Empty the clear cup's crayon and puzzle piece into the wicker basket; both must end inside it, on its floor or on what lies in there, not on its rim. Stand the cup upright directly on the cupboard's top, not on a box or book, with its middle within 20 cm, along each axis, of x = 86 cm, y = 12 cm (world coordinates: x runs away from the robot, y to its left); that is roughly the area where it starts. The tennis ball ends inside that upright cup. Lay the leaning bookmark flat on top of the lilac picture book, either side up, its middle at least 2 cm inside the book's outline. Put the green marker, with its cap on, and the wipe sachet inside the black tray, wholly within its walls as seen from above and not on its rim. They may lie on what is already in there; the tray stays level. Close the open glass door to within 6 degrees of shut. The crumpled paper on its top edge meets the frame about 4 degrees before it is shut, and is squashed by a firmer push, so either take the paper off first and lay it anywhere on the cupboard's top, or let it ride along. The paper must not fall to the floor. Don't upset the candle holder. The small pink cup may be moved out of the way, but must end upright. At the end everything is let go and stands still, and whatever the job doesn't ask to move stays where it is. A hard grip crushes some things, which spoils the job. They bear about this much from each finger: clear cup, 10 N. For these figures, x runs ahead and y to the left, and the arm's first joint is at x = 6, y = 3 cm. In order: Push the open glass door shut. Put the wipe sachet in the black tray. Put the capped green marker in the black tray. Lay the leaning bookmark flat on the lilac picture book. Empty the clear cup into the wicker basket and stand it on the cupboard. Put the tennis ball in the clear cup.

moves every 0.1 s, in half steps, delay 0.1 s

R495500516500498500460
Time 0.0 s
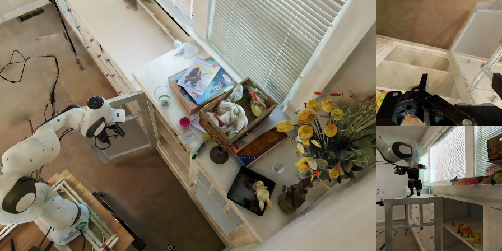C563 R402828406502599510424495564087e346721303

R489500534500496500460
R480498563501494498460
R477498588501492498460
R475498604501494496460
R477500610501494496460
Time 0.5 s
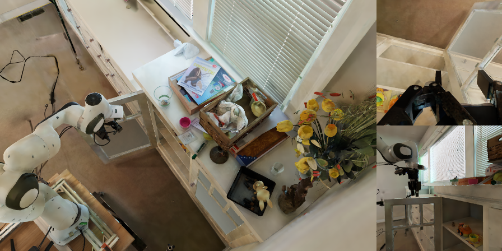C563 R398828414502599510421495561043e348721307

R479500612501494496460
R480500613500492497467
R491500586500496497477
R490500587500496497487
R487500588500496497500
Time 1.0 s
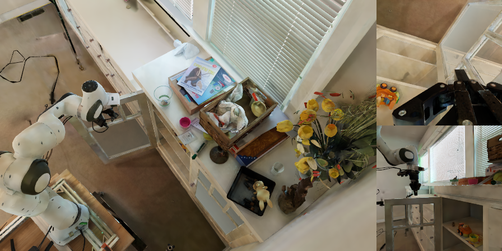C563 R393828431503599511418496557000e354722317

R481496598500494497500
R484498578
R484498581498496499500
R483498582497496498500
R479496594497494498500
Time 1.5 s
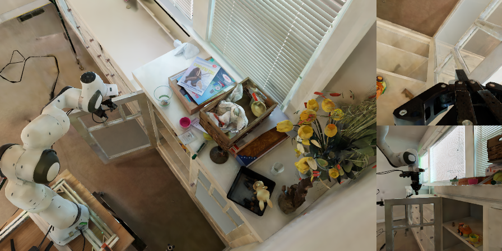C563 R390828445505599513415497553000e358725326

R482498574497496498500
R481500578496496499500
R483500582494496498500
R480496593495494496500
R485498574
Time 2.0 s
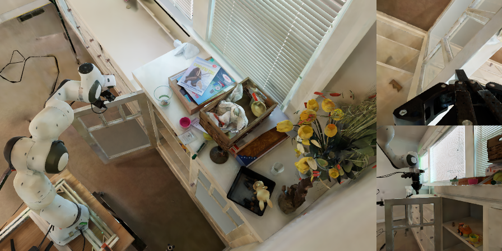C563 R385828459505599513413498549000e362730336

R482508577497496498500
R483518580497496498500
R487518568
R493536550
R500548530
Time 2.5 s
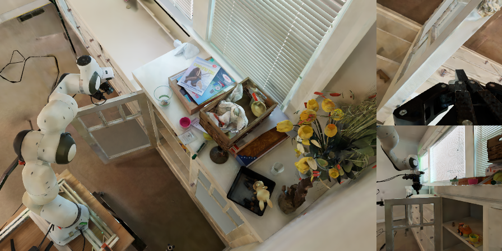C563 R381831471506599514411499546000e364735345

R504552518
R506544515
R505536514
R505528514
R507524510
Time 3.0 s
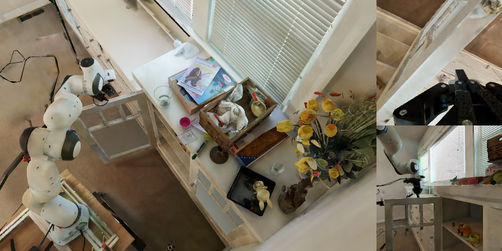C563 R381839471505599511411499546000e366739349

R507522508
R508520506
R508522503
R509522502
R507520500
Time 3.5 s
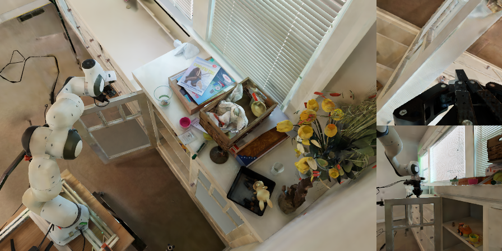C563 R381843472505599512411499546000e367740351

R507514500
R507508500
R507504500
R506504499
R506504499
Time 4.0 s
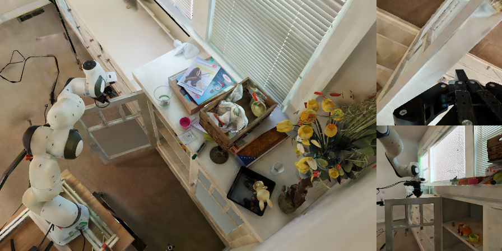C563 R382844472505599512411499546000e367741352

R504502498
hold
hold
hold
hold
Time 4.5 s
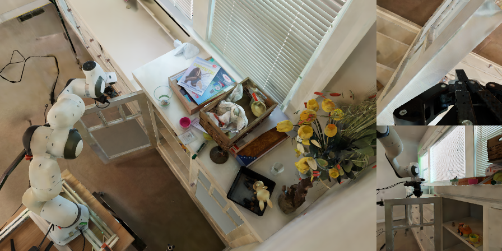C563 R382845472506599512412500547000e367741352

R500498497
R502496497
R502496497
R501496498
R500498497
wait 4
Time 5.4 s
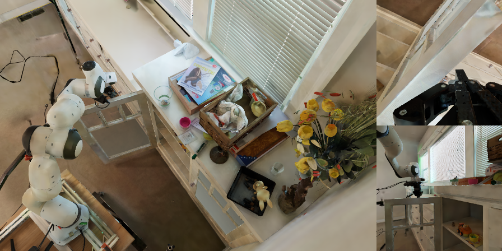C563 R382845472507599512412500547000e366740351

hold
R503500492
R508500483
R516500462
R523498442
R535498424
R541496408502498501500
R539498412
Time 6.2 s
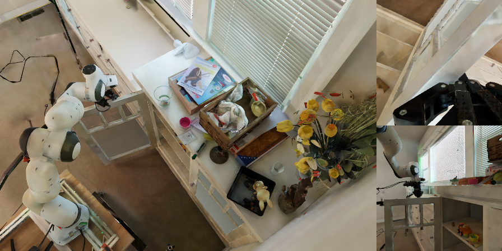C563 R386845465508599514412500548000e366736346

R548498409504502498500
R553498410508504496500
R541498428510504497500
R546496429511506496500
R553496430514508495500
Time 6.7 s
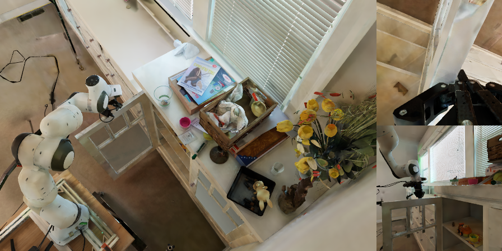C563 R395845452512598517415501552000e364730336

R545496444512506494500
R555496444513508492500
R563496442514510491500
R556496455512508491500
R563498450512510491500
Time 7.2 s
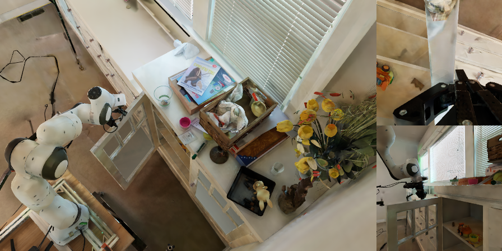C563 R404845443517595525417500556000e363727329

R572496447513512490500
R562494457512512491500
R567496450510512490500
R571494446513512490500
R563494452513510490500
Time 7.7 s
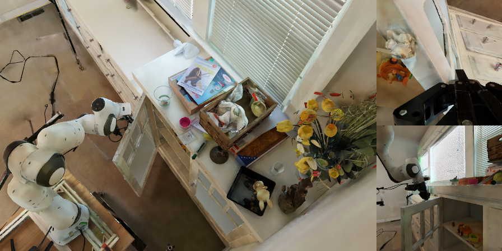C563 R417845434525592531422500563000e363725324

R569494452512512491500
R576492452510512490500
R570492460510510490500
R576492459510510490500
R582494457510510490500
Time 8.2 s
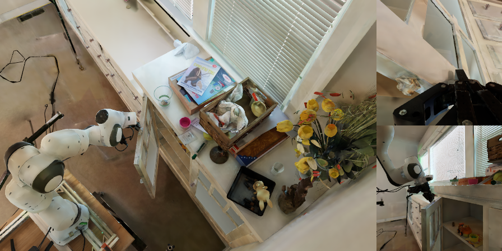C563 R430845424533588536426500568000e364725321

R576494462509510492500
R582494461507510490500
R586496462507508490500
R578498469506508492500
R586500472508508493500
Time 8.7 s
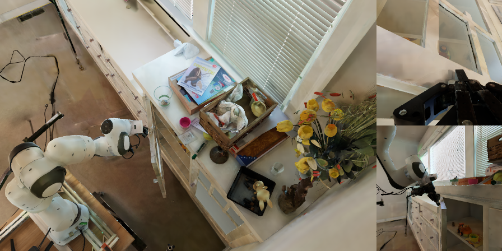C563 R443844415540584538431500572000e367725319

R594502475508508493500
R590504483506506492500
R602506487504506491500
R613504492504506491500
R596504505503504492500
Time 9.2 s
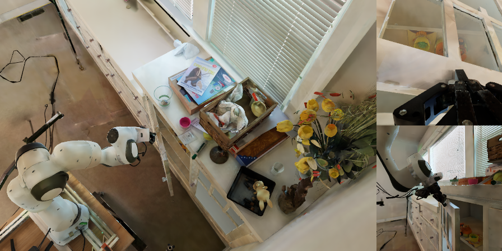C563 R455843407544580540434499575000e371726319

R596506512503504492500
R592508514503502492500
R581508516500502493500
R578508516499502494500
R574506518499502494500
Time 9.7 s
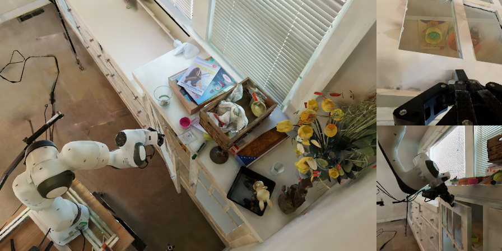C563 R466843406547579540437499577000e375728321

R571506518
R566506519
R558508519499498494500
R554508518
R551508518
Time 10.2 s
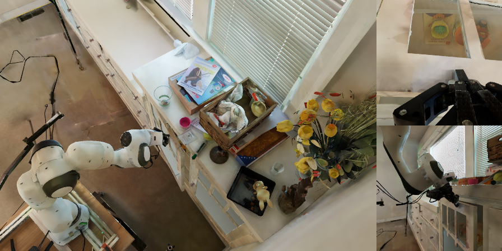C563 R472843406549578540438498579000e379730322

R552506517
R552506517499498494500
R548506516
R540506517
R534506518
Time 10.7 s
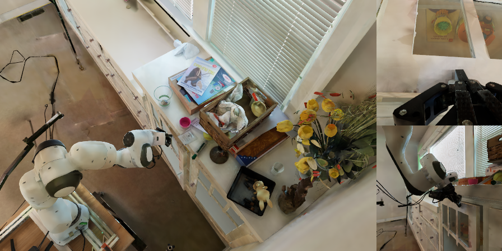C563 R476843406549577540439498579000e381731323

R531506518
R530506517
R530506517
R528506516
R520506513
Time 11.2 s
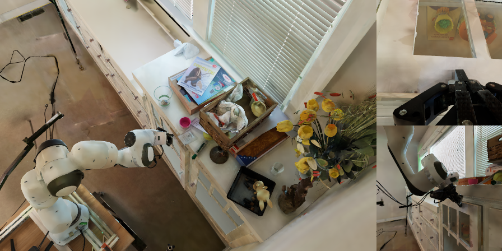C563 R478844407550577540438499578000e382731324

R514502508
R514496508
R514492508
R515492506
R515492506
R504488501502506501500
R495486494502512504500
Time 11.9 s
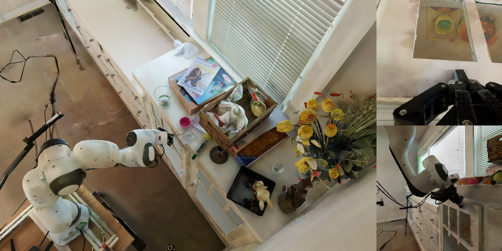C563 R478845407549577540438500578000e382732324

R474476475506524509500
R451466458508536516500
R440448450507544520500
R432434441506550525500
R428424439505550526500
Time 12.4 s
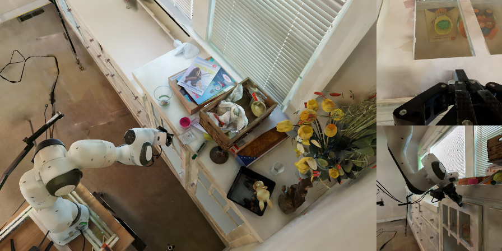C563 R476840406550579536453490588000e377729322

R428420439504546528500
R435418436507542528540
R440416437511538528540
R442414437517532528540
R443410442524528528532
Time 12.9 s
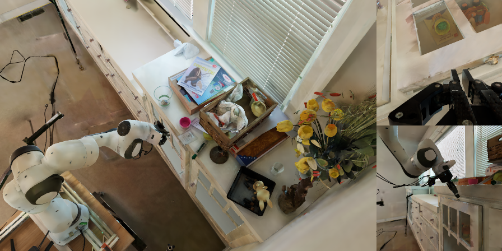C563 R472826401547583531479477595017e366724314

R445408444530524527522
R448406443532520527512
R457414440535518526500
R464422441538518526500
R480436440540516527500
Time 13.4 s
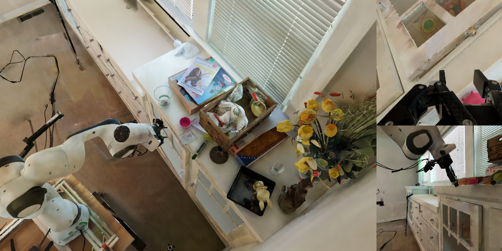C563 R471806394542580543501452588044e356721302

R491448438540516527500
R507464438540514527500
R523470440542514527500
R511480458532508521500
R519482464530506520500
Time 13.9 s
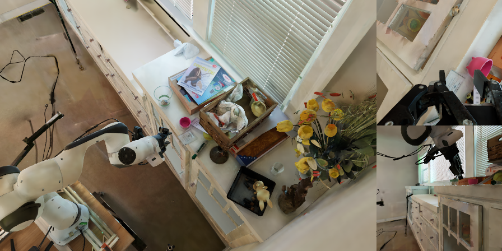C563 R479798382539572557519433572044e355721293

R524480468533506520500
R518482476528504519500
R525484474527504518500
R524488478525504516500
R524490481525504516500
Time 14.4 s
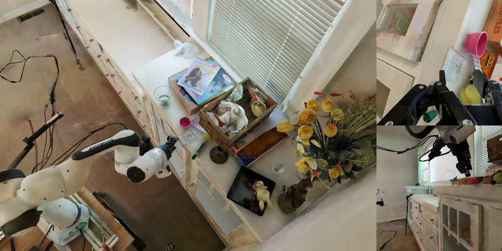C563 R486795375538565565528425559044e358722291

R521492486522502514500
R509494494516500512500
R504496498513498510500
R502496501513498510500
R500496500513498510500
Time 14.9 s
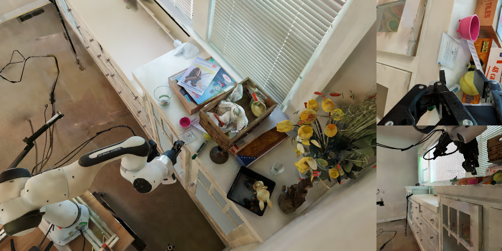C563 R492794371538560570535420549044e360722292

R500496497513498510500
R500496497513498510500
R500496497513498510500e503500510
R498498499511498508500
R494500501510498507500
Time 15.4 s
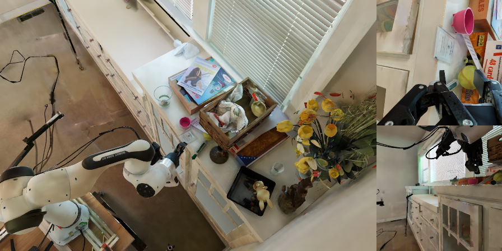C563 R495793369538557573538418544044e362722293

R489500504505496506500
R484500505505496506500
R482500507505494506500
R481500506505494506500
R481500506505494506500
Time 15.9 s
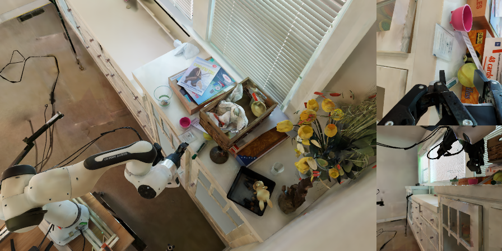C563 R495793369538556573538418543044e362722294

R486500502504496505500
R489498502
R492498504
R495498504
R496498502
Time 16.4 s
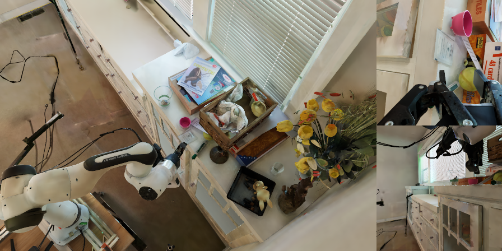C563 R494793369535556575539418543044e362722294

hold
hold
hold
hold
hold
hold
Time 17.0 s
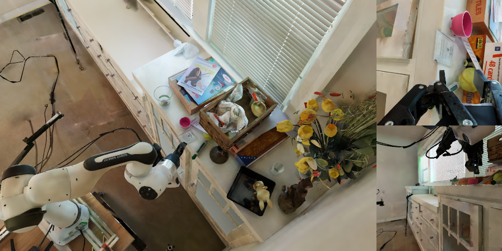C563 R494793369535556575539419543044e362722294

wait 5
R497504500
R497504500
R497504500
R494510501504502495500
R493516502507504490500
R488532503514508478500
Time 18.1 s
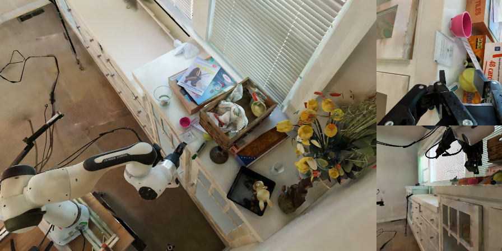C563 R493794370535555576540418541044e362722294

R485546504518514469500
R480560503523516462500
R476568499523518460500
R478570493523520460500
R478566493524520458500
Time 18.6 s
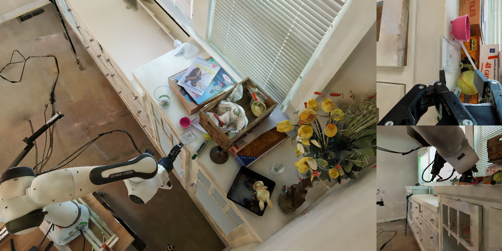C563 R489803373551533579526406522044e362723293

R487554498522518461500
R500550500518516463500
R520532513508512473500
R536518525500510480500
R539510522495508486500
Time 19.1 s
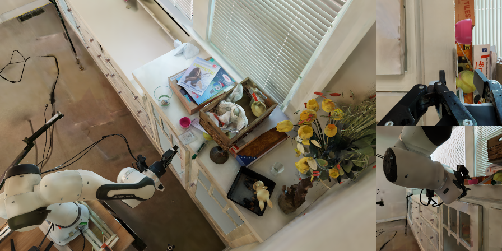C563 R485810375561511579511401505044e365723297

R545502524493506490500
R547498520493506492500
R547494520493504492500
R546496519492504494500
R538500513494504495500
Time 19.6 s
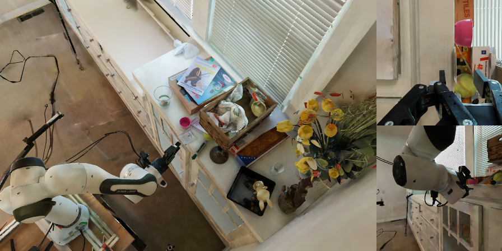C563 R489809379562509578508400506044e367723302

R536502512494504498500
R535504514496506499500
R536502515496506499500
R535502516496504499500
R534504515494504498500
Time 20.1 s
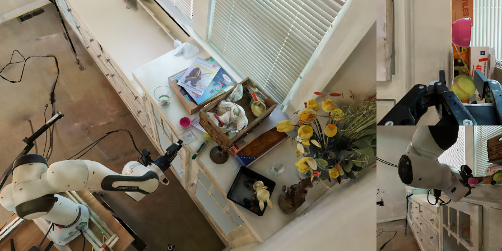C563 R491808381562509578507400506044e368723305

R532506511494504498500
R527506508496504499500
R524506505496504499460
R522506504496504499460
R522506504496504499460
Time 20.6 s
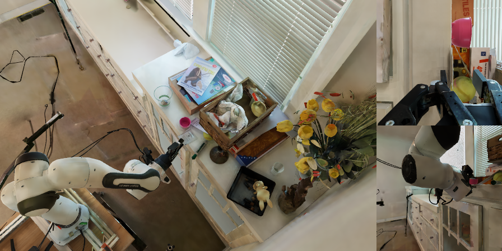C563 R492807383562509578507400506031e369724307

R522506504496504499469
R520506503496504499479
R515506504496504499490
R509506502
R504506498
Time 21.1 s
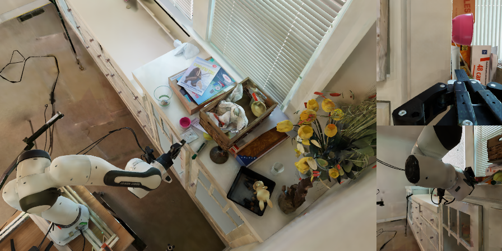C563 R495808383563509577506400507002e369724309

R499506494
R498504493
R498504493
R498504493
R496504495
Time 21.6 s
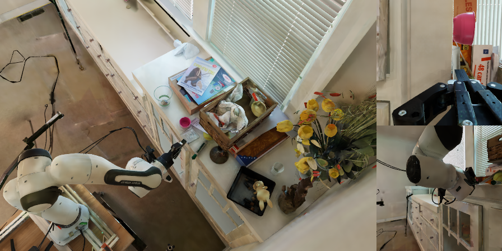C563 R495808384563510577506401508002e370724310

R496502495
R496502495
R496502495
R495500496
R497498498
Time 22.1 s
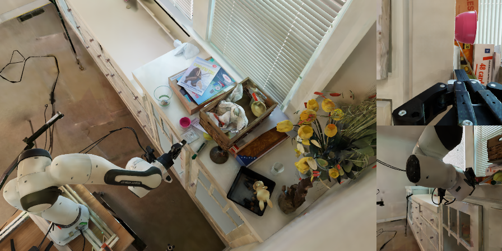C563 R496809383564511576507401508002e369724310

R496498499
R496498499
R496498499
R489490494
R484480488
R469460474
R456440465
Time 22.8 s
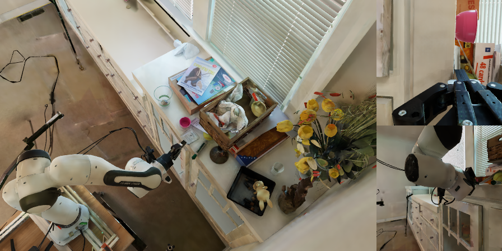C563 R495808382564512576507401510002e369724307

R453408450
R454380435507496498498
R480382427506496499498
R505394424504498501498
R519418434502500504498
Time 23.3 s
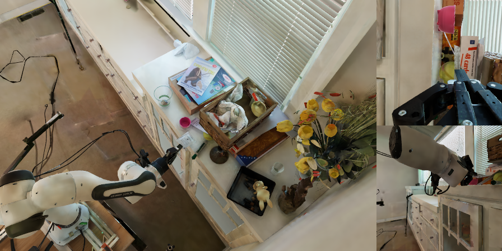C563 R491795369565515575508401512002e361723288

R539444444500502507498
R558458449497504510498
R576468449496504512498
R565474464496504509498
R572478464494504511498
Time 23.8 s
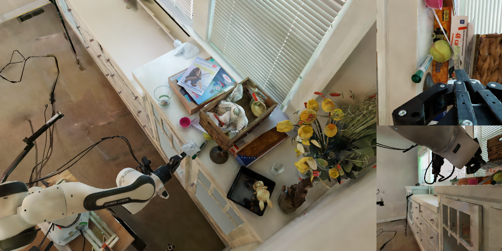C563 R498788357566519573512402514002e359724282

R578482463492504511498
R588482453490506513498
R574484468492504511498
R577484468493504512498
R578484466492504514498
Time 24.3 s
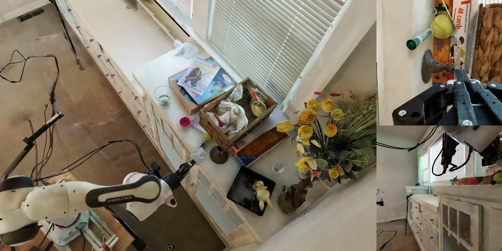C563 R508787347568526569518403519002e362723287

R587482458492504514498
R570484473494502511498
R572486474493500512498
R576490472492500514498
R583488462491500516498
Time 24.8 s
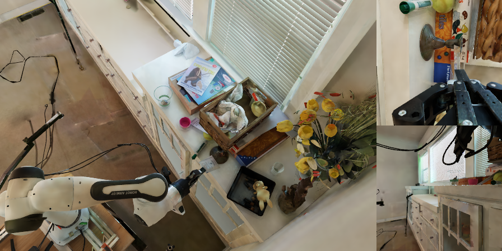C563 R518784338569532565524405522002e366723294

R569492474492500514498
R572496477489500514498
R575498476490500517498
R584498468488500519498
R568504479491500516498
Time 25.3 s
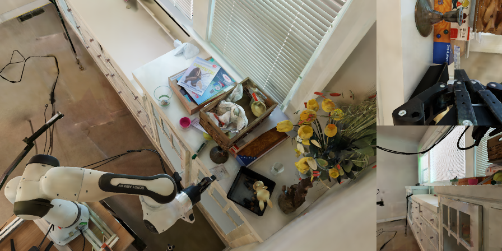C563 R530780327570538560529408525002e374725307

R574512481490500517498e580544573
R579516484488500519498e588552566
R590516480489500522498
R573520490492500521498
R578532493492500521498
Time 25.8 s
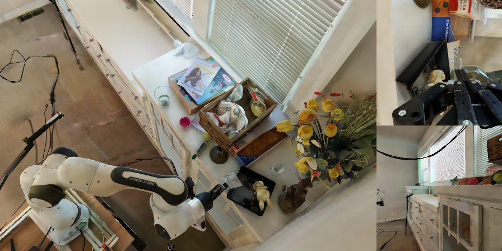C563 R542778318571545555534411530002e385731316

R584540495490500523498
R590540493490500523498
R592556494490500523498
R587570498492500524498
R568572509495498524498
